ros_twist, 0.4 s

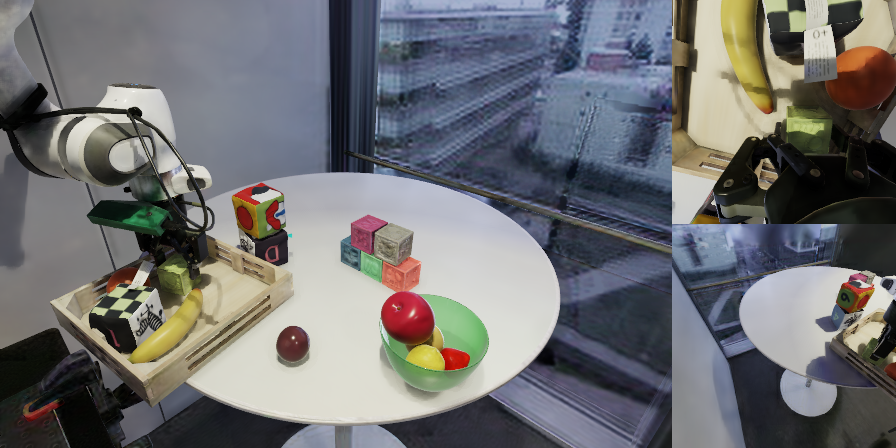R 400 176 37, -1 0 -100, -47 88 0, 73. Camera 190 -490 483, 60 64 -48, 72 -69 0

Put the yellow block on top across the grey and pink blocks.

twist: {linear: {x: 0.000, y: 0.000, z: 0.000}, angular: {x: 0.00, y: 0.00, z: 0.00}}
gripper: {position: 0.013}
